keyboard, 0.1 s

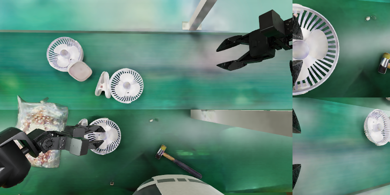R 287 588 187, -55 84 -3, 3 6 100, 51. L -163 722 -117, 56 82 -10, -15 -2 -99, 34. Camera 782, 3 100 7, 100 -3 0

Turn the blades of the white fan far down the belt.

L> x14
